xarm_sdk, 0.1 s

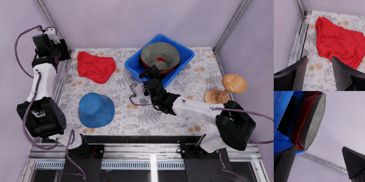R 364 -67 215, 94 19 -29, 25 23 94, 91. L 469 431 271, 88 15 -45, 17 -99 0, 50. Camera -123 12 859, 51 2 -86, 0 -100 -2
right.set_servo_cartesian([363.7, -67.5, 215.4, 107.3, 9.4, 104.7])
right.set_gripper_position(841)
left.set_servo_cartesian([469.2, 430.6, 271.1, 179.6, -63.4, 10.1])
left.set_gripper_position(459)

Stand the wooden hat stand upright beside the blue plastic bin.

right.set_servo_cartesian([377.0, -159.4, 228.6, 97.7, 7.7, 83.6])
right.set_gripper_position(846)
left.set_servo_cartesian([469.2, 430.7, 270.9, 179.4, -63.4, 10.4])
left.set_gripper_position(456)
